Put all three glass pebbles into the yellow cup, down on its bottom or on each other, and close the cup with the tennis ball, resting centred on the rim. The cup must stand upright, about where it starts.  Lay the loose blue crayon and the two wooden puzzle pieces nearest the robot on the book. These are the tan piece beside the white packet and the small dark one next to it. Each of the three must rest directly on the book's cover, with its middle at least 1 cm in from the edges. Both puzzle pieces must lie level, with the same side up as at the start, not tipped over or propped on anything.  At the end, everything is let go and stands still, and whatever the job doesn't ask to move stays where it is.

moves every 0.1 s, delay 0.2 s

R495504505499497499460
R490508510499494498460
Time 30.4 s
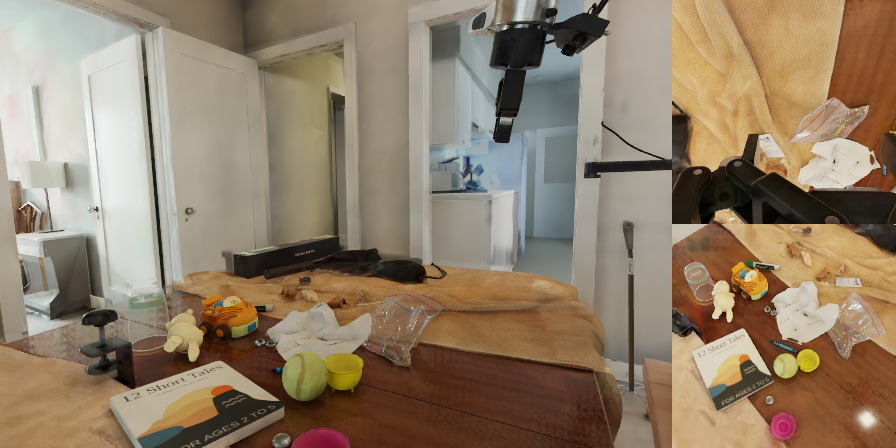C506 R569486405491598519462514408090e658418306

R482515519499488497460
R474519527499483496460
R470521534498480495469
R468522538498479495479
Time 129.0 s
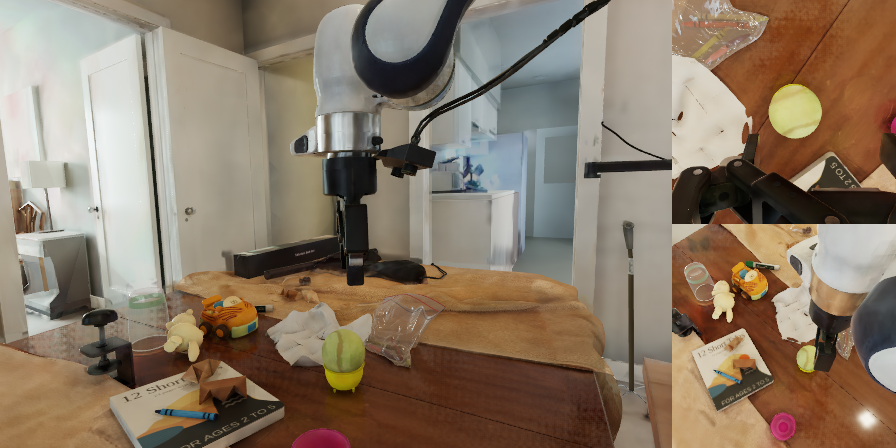C506 R505534375500600499506499400090e601408340

hold
hold
hold
hold
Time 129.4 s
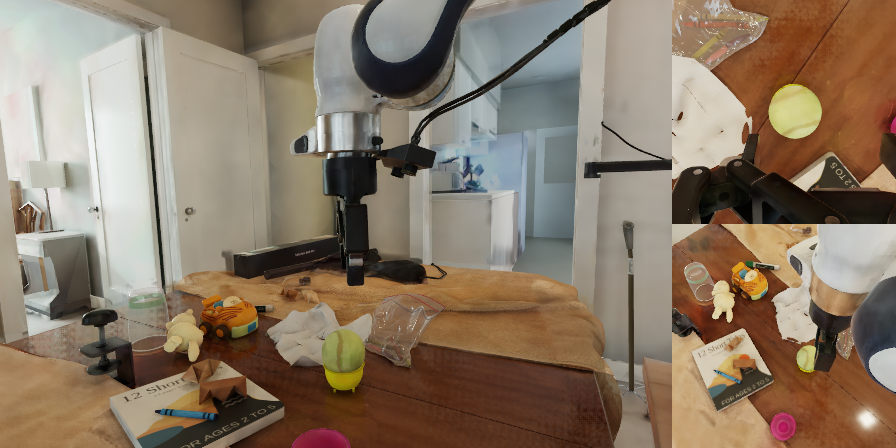C506 R505534375500600499506499400090e601408340

hold
hold
hold
hold
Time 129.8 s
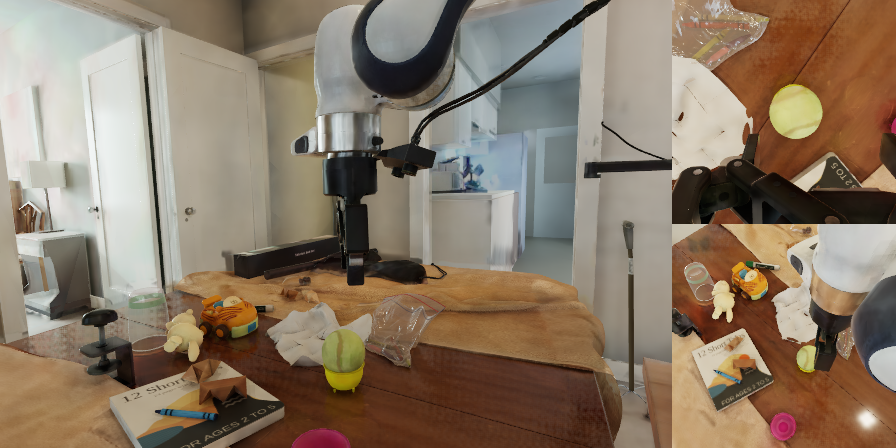C506 R505534375500600499506499400090e601408340

hold
hold
hold
hold
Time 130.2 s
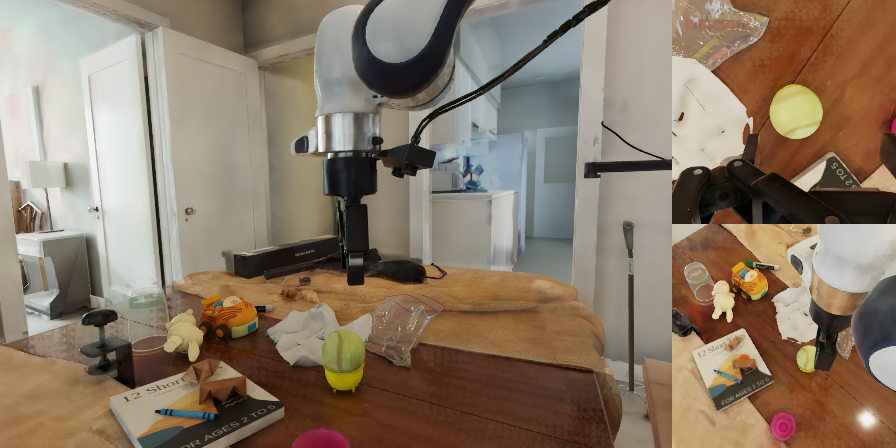C506 R505534375500600499506499400090e601408340

done
